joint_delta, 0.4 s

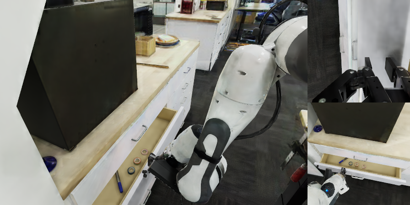R joints 6 80 6 -94 23 204 73, 634 73 -210, 47 0 -88, 88 -1 47, 29. Camera 446 483 467, 35 -75 -57, -91 -42 0

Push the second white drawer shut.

R513554485608501488502499
